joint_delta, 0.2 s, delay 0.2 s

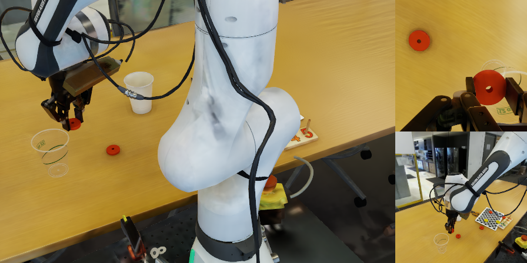R joints 8 2 10 -142 1 147 -7, 459 157 160, 3 3 -100, -42 91 1, 37. Camera -465 319 832, 69 -38 -62, -49 -87 -1

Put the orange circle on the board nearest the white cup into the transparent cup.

R538595510595448473607463
